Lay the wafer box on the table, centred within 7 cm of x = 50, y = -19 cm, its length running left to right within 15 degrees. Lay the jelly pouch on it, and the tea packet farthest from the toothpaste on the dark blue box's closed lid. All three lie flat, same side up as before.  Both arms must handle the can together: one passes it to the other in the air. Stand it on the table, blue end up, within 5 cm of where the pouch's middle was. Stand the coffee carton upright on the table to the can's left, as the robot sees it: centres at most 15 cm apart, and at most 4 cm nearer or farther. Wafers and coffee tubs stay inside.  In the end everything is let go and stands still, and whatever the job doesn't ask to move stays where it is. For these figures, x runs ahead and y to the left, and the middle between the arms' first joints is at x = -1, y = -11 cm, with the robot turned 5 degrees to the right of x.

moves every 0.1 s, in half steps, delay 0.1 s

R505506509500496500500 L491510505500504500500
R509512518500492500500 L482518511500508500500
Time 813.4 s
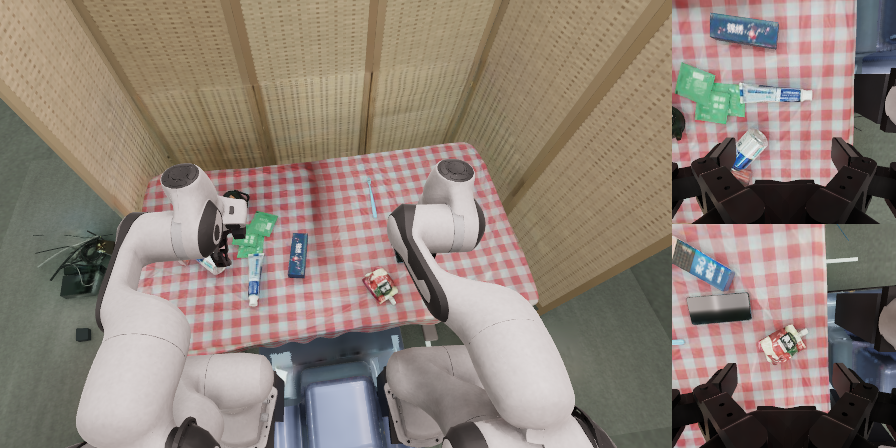C561 R558720356499600500504500400085e563635239 L431718353500600502509502400085e438635233

R524528540500482500500 L458548526500518500500
R539544561500472500500 L433576540498528502500
R557568590498458500500 L409610551495538503500
R570586612496448497500 L396636559493546503500
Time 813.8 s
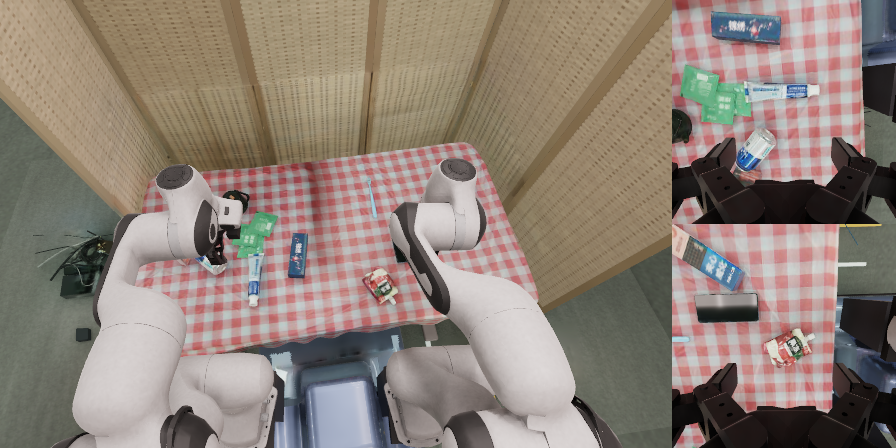C561 R561723361499600502512502401085e564633244 L426722357501600504501504400085e437633238

R576604627494440497500 L394652561493550503500
R579614635494436497500 L394660561493552505500
R576624637494434497500 L400664560493554505500
R576628637495434495500 L404666560493554507500
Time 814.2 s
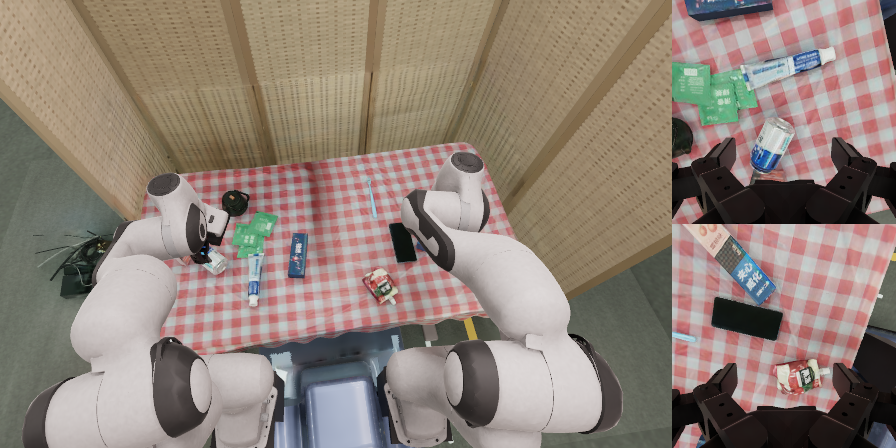C561 R572736377498600503539503408085e565628265 L412742365502600504478504403085e433628258

R575632633495434495500 L414656558493550507500
R569634632496434497500 L427646556493546505500
R566638627496436499500 L448616549495536503500
R564640625496436499500 L463590541496528501500
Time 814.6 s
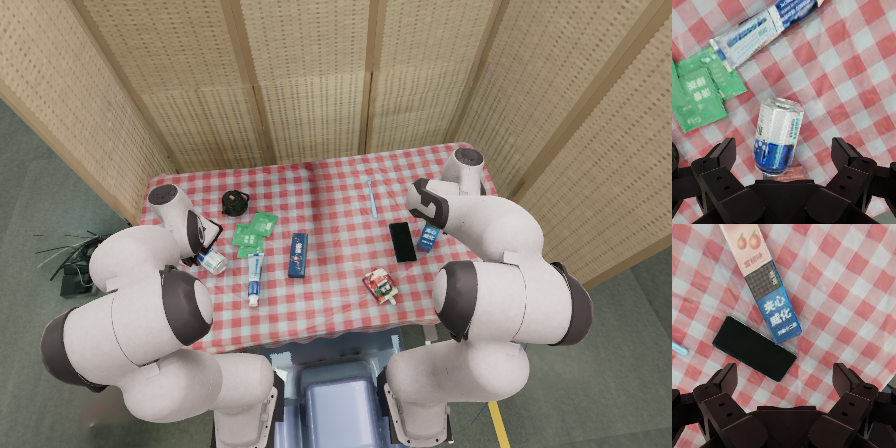C561 R582753394499600502566502425085e565629293 L400763371499600502455501410085e430628282

R558630610498444500500 L479556529498518500500
R552620597498450500500 L489530521500510500500
R537592574498462500500 L496514514
R524568558500472502500 L499506510
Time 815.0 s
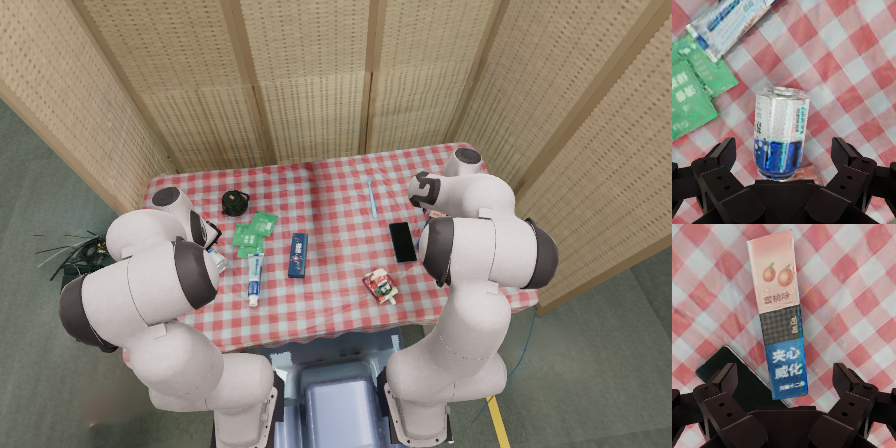C561 R591770408500600500584500446085e565637316 L396771374498600500448499415085e429630294

R512540538500482502500 L501504506
R504520525502490502500 L501506504
R500508516502494502500 L501506504
R499504510 L500506502
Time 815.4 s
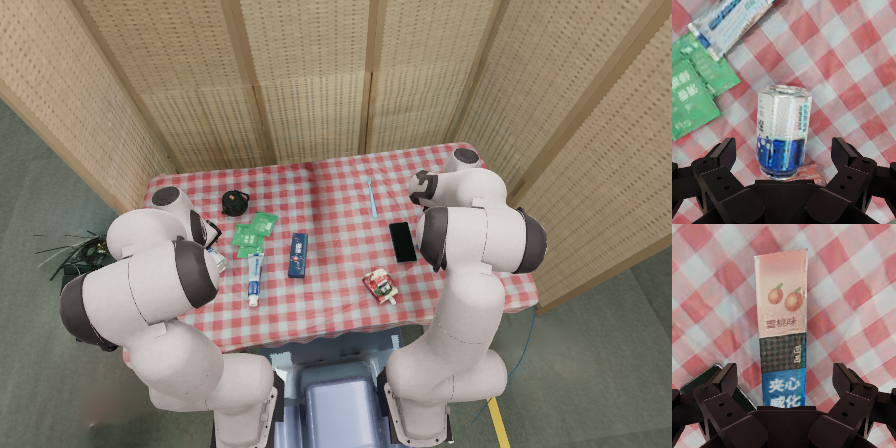C561 R593777413501600500588499453085e566642324 L396771375498600501447500415085e429631294

R497504506 L500506502
R497506504
R499506504
R500506502
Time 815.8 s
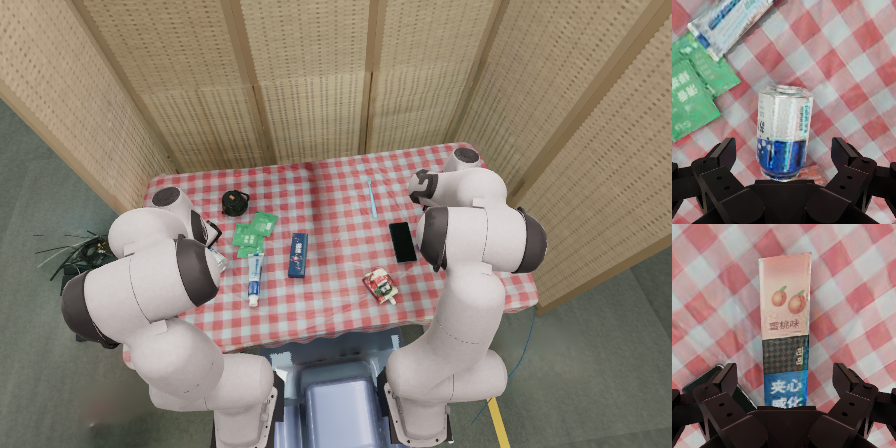C561 R593776414500600500589500454085e566643324 L396772375499600501447500415085e429631295

R500504502
hold
hold
hold
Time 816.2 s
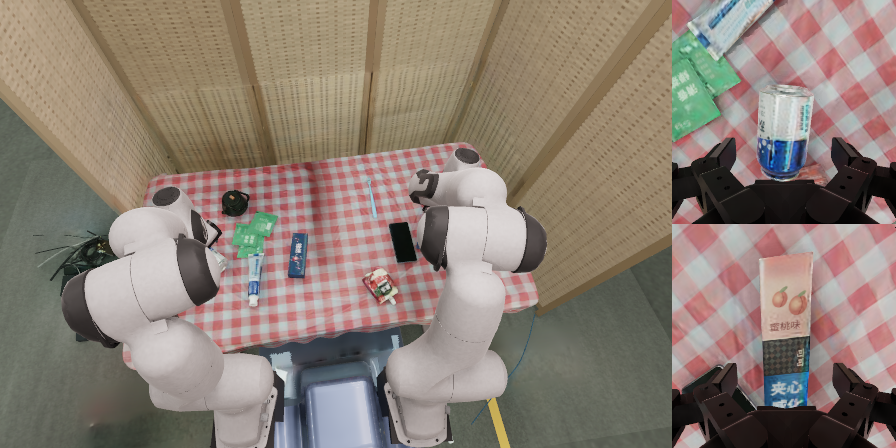C561 R593777414499600500589501455085e566643325 L396772376499600501447500415085e429631296

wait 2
R500510498 L500506498
R500522498 L500514498500502500500
R501548496 L500536498500506500500
R501568494 L500556500500508500500
R501562494 L500552498498506500500
R501556492 L502558498498506500500
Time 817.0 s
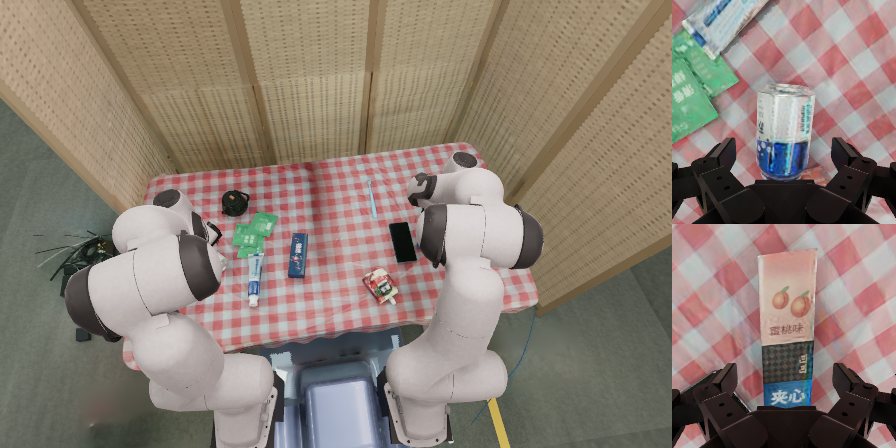C561 R593781414499600501589501455085e566645327 L396774376499600501446501416085e429632298

R501542496 L504554501498508500500
R500532498 L503550505500508500500
R500526500 L501544504500506500500
R500518500 L499538504
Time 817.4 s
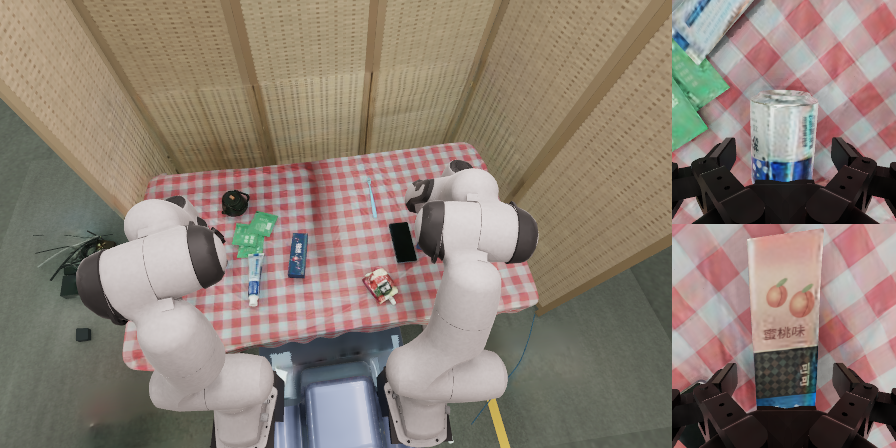C561 R593790413500600500589500454085e567649331 L397783375499600501443500418085e429635305

R502512502 L497532504
R502508502 L497528504
R502506502 L497524504500502500500
R500506502 L497522504
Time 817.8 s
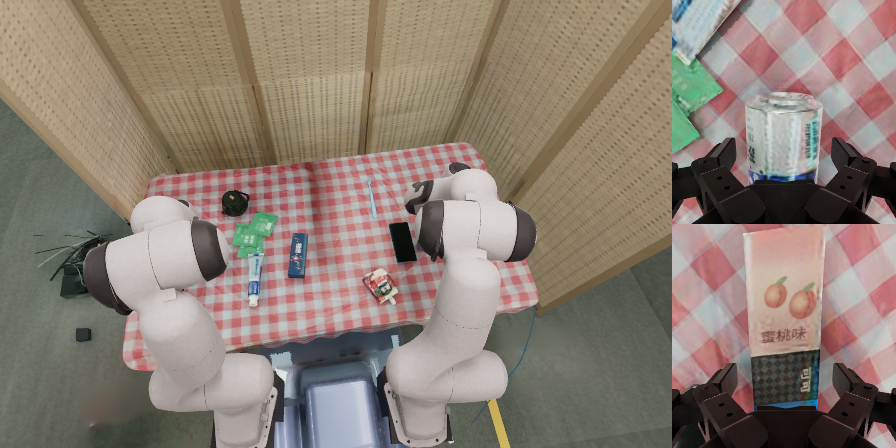C561 R593792413500600500589500454085e567650332 L396787375498600500442499419085e429637309

R500504502 L499520504
L499518504
L499514504
L499510504
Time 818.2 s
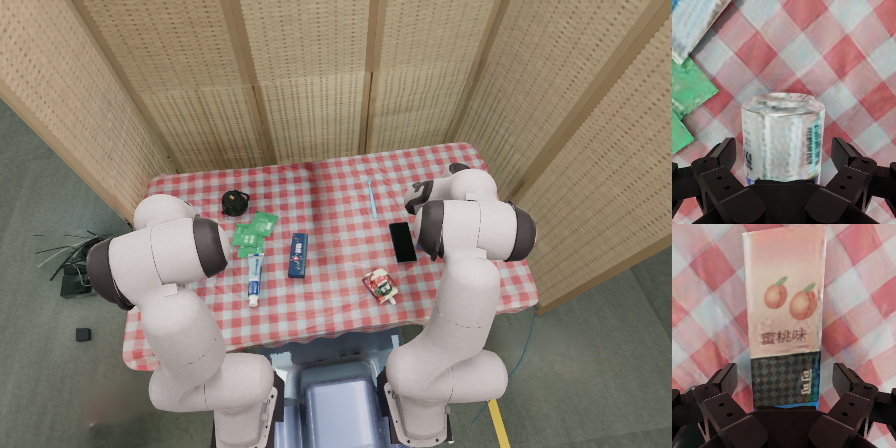C561 R593792413500600500589500455085e567650332 L396790375498600500441499419085e429638311

R500502500500498500460 L501506504500502498460
R500502500500498500460 L501504504500502498460
R500502500500498500460 L501502504500502498460
R500500500500500500460 L500502502500500498460
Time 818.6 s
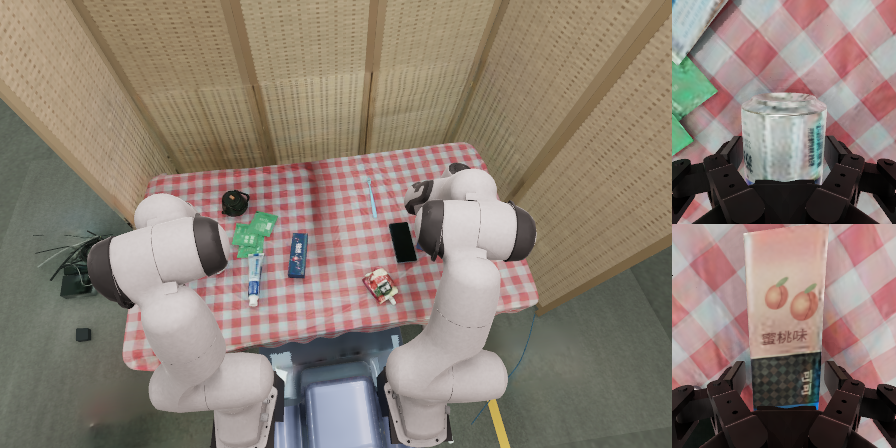C561 R593793413500600500589501455071e567650332 L396790375498600500441499419072e428639312

R500500500500500500460 L500502502500500498460
R500500500500500500460 L500502500500500498460
R500500500500500500460 L500502500500500500460
R500500500500500500460
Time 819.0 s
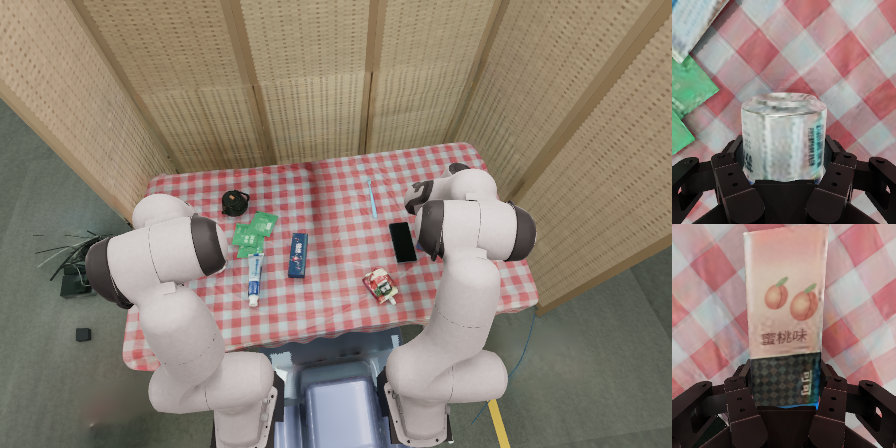C561 R593793413500600500589501455051e567650333 L396790376499600501441500419064e428639312

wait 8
R500494500 L500494498
R500488500 L500486498
R492476499500504500490 L502466498500496502490
R484462498500508500490 L504444499502492502490
R463448492500516500490 L514424500503472507490
R443434487498522500490 L524406502505454509490
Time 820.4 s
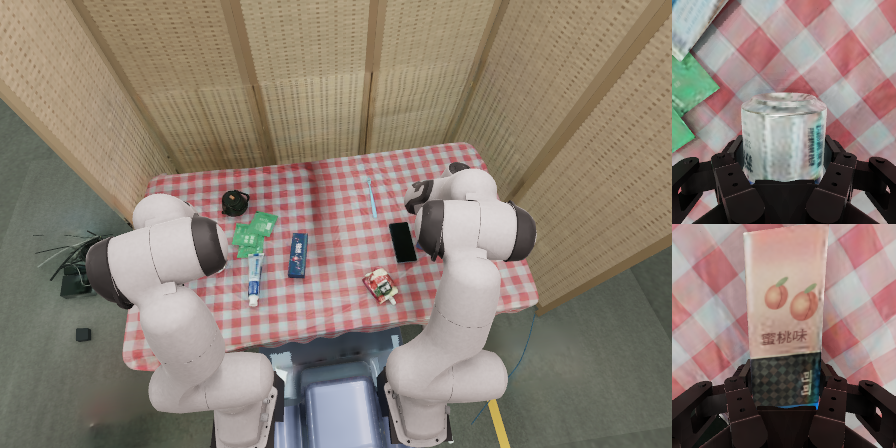C561 R593792414500600501589501455051e567650332 L396790376498600501442499419064e428639312

R414432477498530502490 L543404498506432511490
R396436464496536501490 L554412494506424511490
R421450462496530499490 L551428485507434509490
R418460455494532499490 L555436484504428511490
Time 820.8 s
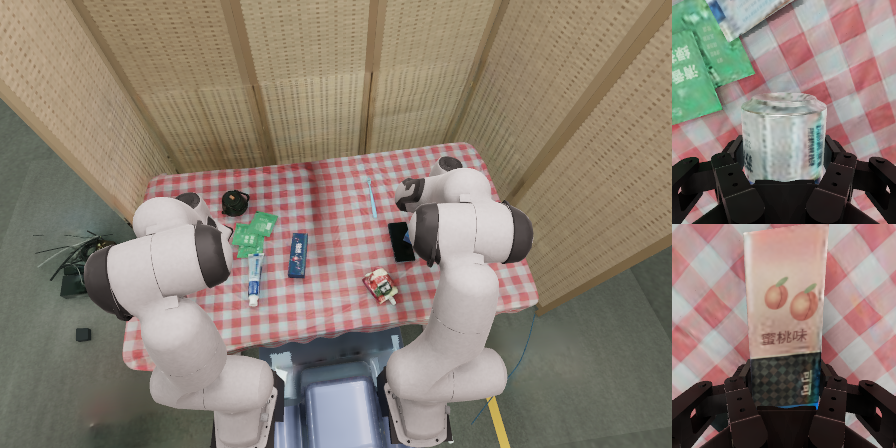C561 R582786415499600503583502444051e563646329 L399781379490600502469499405064e432635305

R416466453494536499490 L553442482502424512490
R438472458494530499490 L543450482500434512490
R425472458494532499490 L548446487500428514490
R415472459494536499490 L550444491500418516490
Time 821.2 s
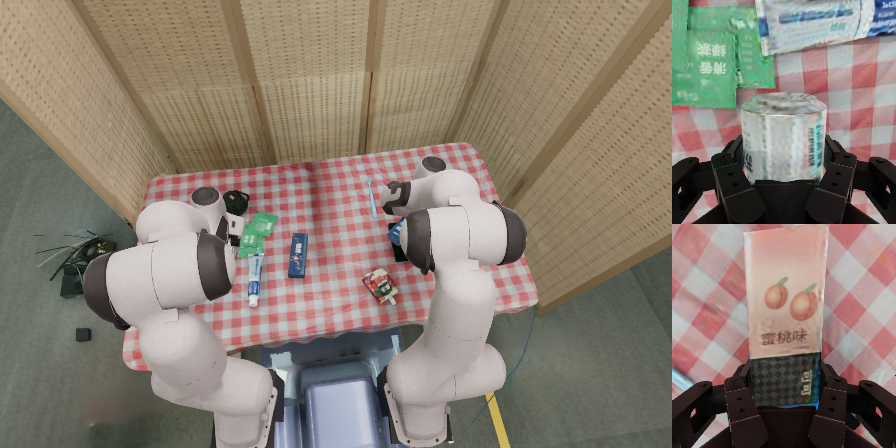C561 R569784413499600502574503432051e558644326 L407777379484599498502499400064e434633301

R401474457496542497490 L553440496495406519490
R388474455496544497490 L557436500493402521490
R384478454496546497490 L560436505490400523490
R388480455496546497490 L562436507488398523490
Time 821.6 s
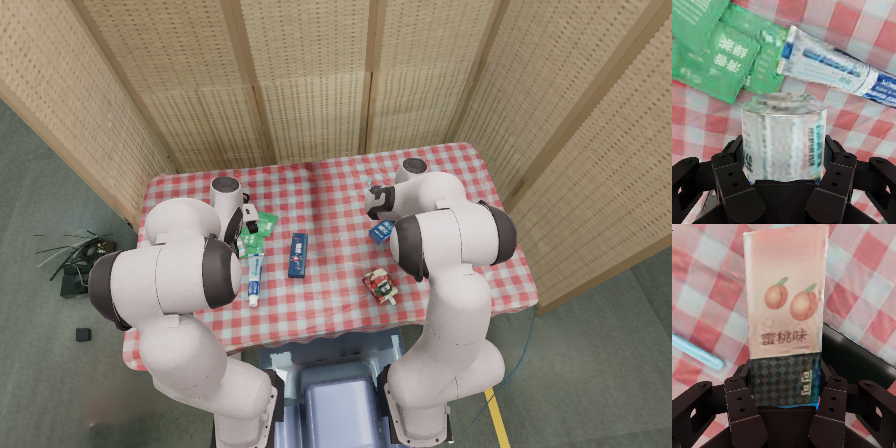C561 R554783410498600502560502420051e553643323 L416772378479597487545498411064e437632300

R393482458496546497490 L564442508485396520490
R397486460498546498490 L564448508481396517490
R399492460498546498490 L563452510480396515490
R398498462498546498490 L565454510478396513490
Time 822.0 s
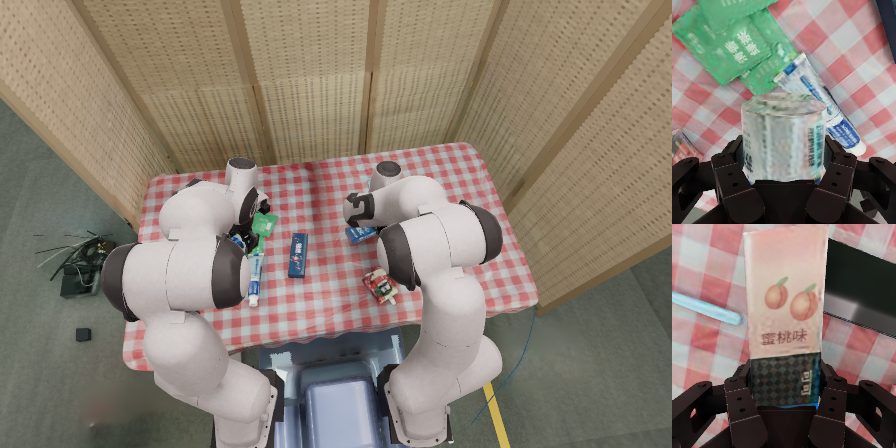C561 R538783407498600501544502410051e547642321 L424767378480594473579499439064e440633301

R410510466498544498490 L565452510476396509490
R419520472498540498490 L567450510475396506490
R440532479498534498490 L567446510473398502490
R455540487500528498490 L565444512472398500490
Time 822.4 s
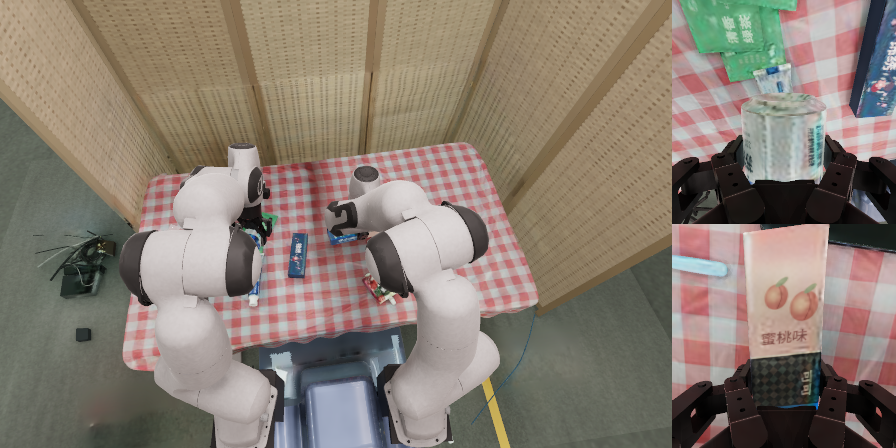C561 R521785402499600500524501403051e541643320 L436762380498589455600499492064e443636308

R474538496500520498490 L563442512472398496490
R486534502500514498490 L561440511473396492490
R493524505500510498490 L561436509475396490490
R495516505502508498490 L564432508476398486490
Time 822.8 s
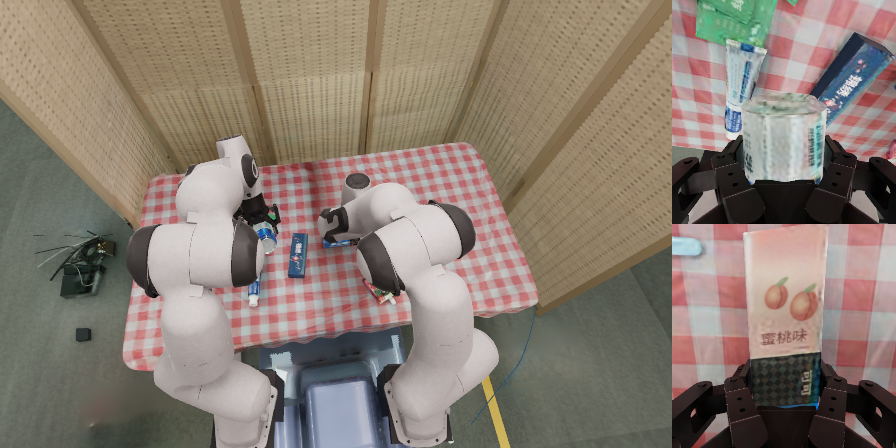C561 R517790400499600500516500401051e537645322 L445759381520585451593499536064e443639312

R495508503502506498490 L564426506478398483490
R494502501 L567422500481398481490
R494498501 L564418493483404479490
R494498501 L558418489489408478490
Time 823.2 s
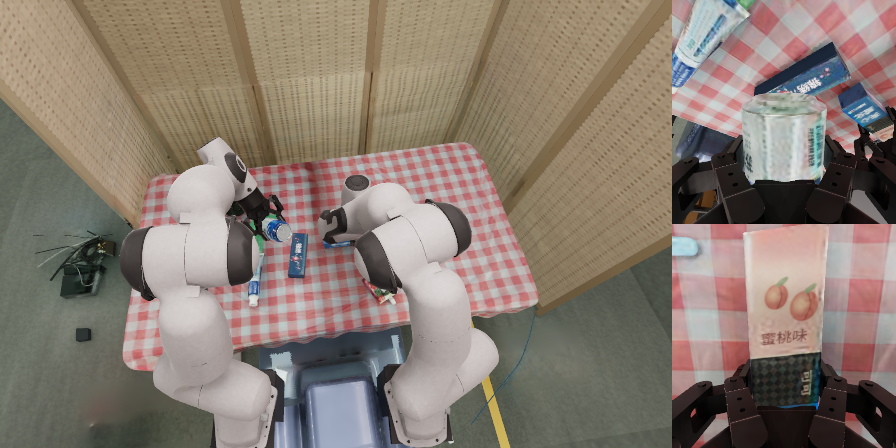C561 R517793401500600500515500401051e536647323 L455755385548578460564500577064e441638312

R494498501 L547424483493428481490
R494498499 L536432479496444483490
L524442475498466488490
L515450478499478492490
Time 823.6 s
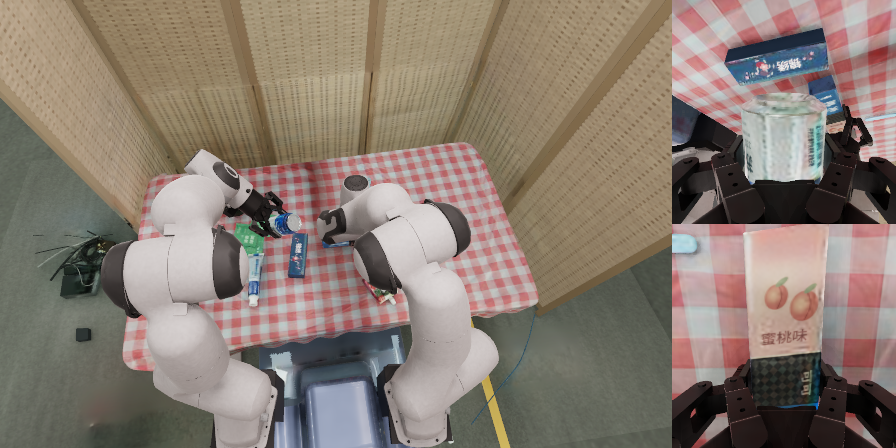C561 R516792401500600501513501401051e536647323 L462750387566572480529501596064e438634304

R504498501 L511456481499488494490
R506498501 L510460485501492494490
R506498501 L510462487501494494490
L510462487501494494490
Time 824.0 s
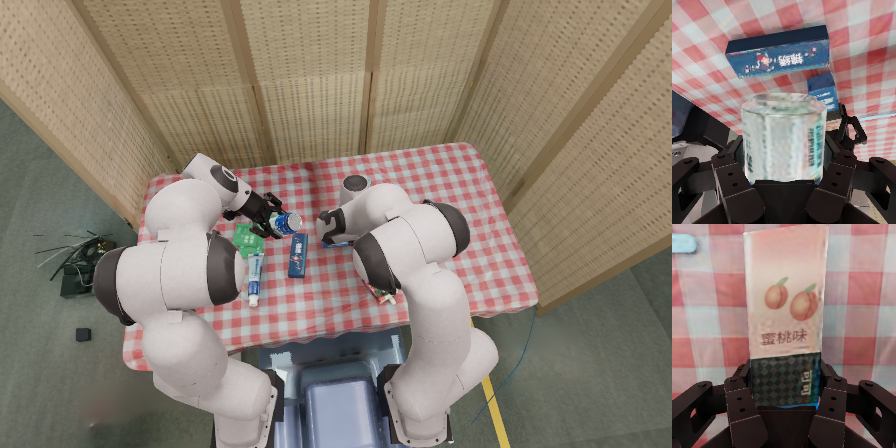C561 R516792401500600501513501401051e536647323 L462749386567572482524501597064e438633301

L510464487501494494490
L507468491503496494490
L505478495
L501488496
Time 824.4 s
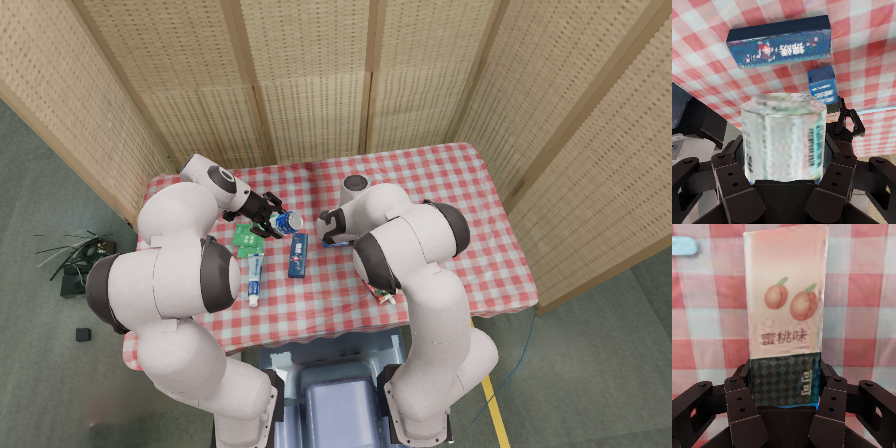C561 R516792401500600501513501401051e536647323 L463745384569570484522501598064e437631298

hold
L498506502
L499508504
L499506506
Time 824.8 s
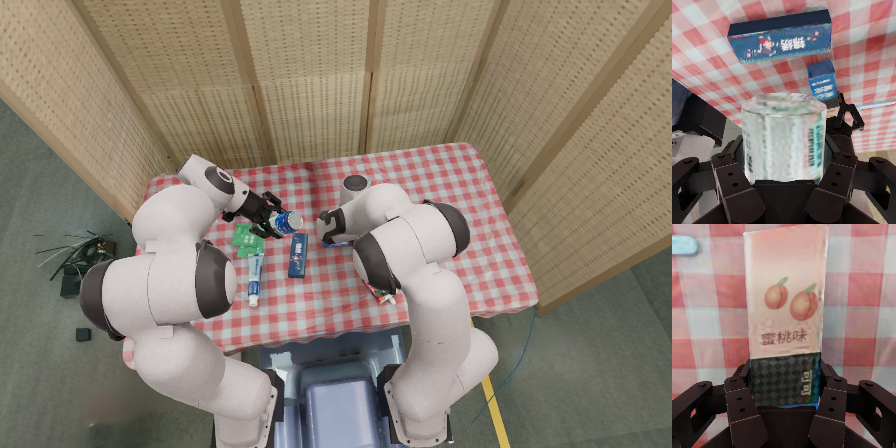C561 R516792401500600501513501401051e536647323 L463743383570570485521499598064e436630295

L499506506
L499506506
R500500500500500500534 L499506506
R500500500500500500534 L499506506
R500500500500500500534 L501504506
R500500500500500500525 L501502506
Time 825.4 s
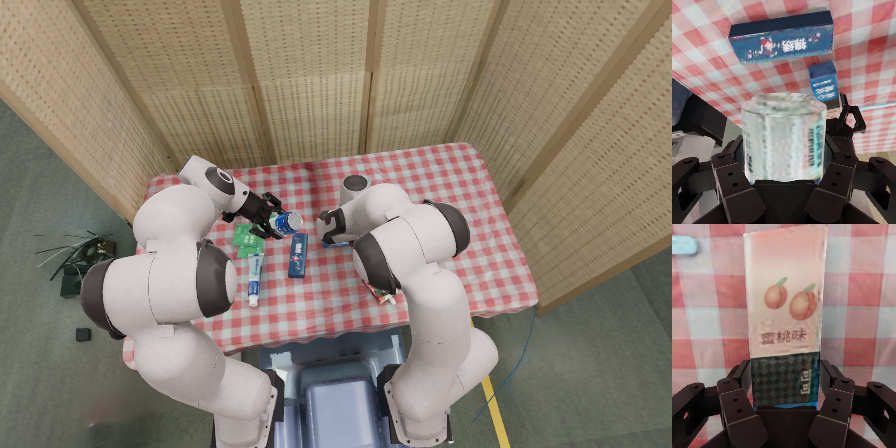C561 R516792401500600501513501401060e536647323 L463744383570570485521500598064e436631296

R500494500500500500516 L501500506
R500486500500500500506 L501498504
R503466494500504500500
R506446489500508500500
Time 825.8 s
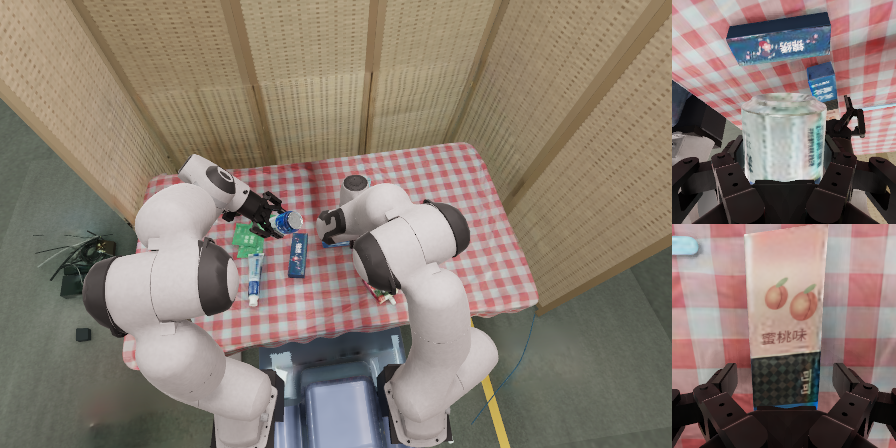C561 R516792401500600501513501401085e536646322 L463744384570570485521500598064e436631296

R520428459498528500500
R535420426496546499500
R556426381496568501500
R569436349496582501500
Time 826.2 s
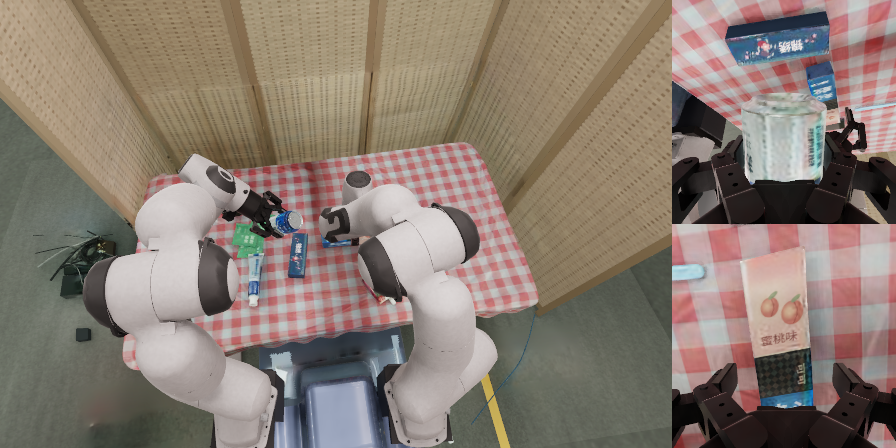C561 R519784399501600503499503400085e539642317 L464744384570570485522499598064e436631297

R581454326495590503500
R582466318497594504500
R582482320501596504500
R577492324503596505500
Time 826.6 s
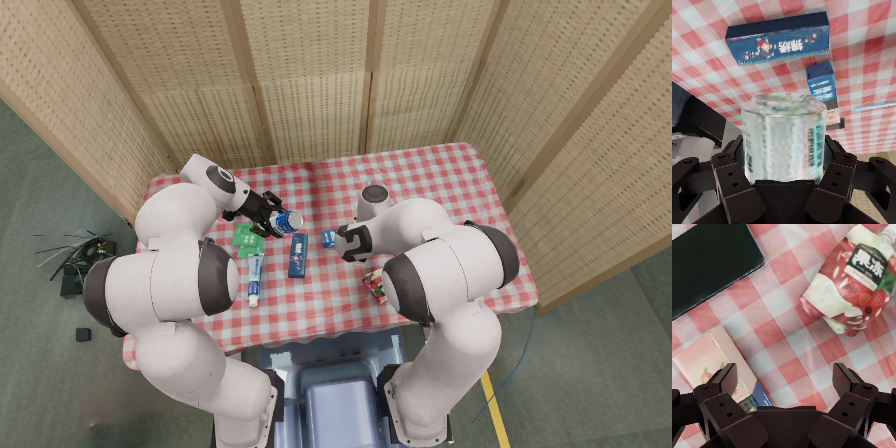C561 R532779379503600500457501410085e548633303 L464744384570570485522499598064e436631297

R564508346503586507500
R552520368505578507500
R536522410505556507500
R523522445503538505500
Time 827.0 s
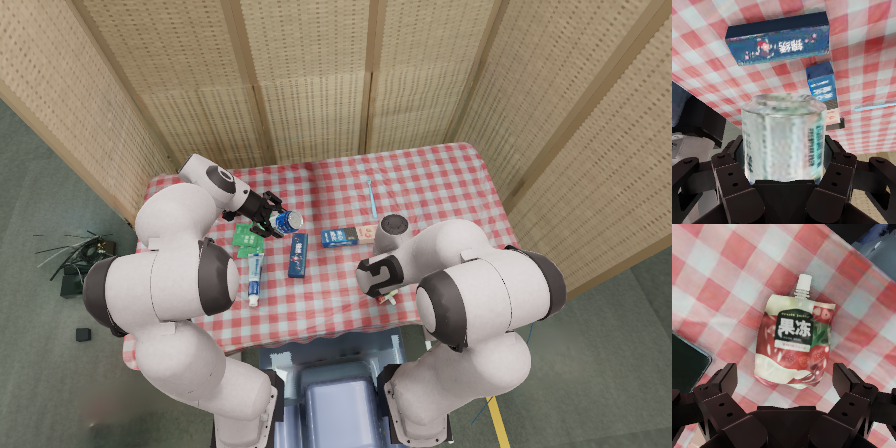C561 R541781359503600499426502432085e559628293 L464744384570570485522499598064e436631297

R508512473503522505500
R501504492504514503500
R500500498502510502500
R502500500502508502500
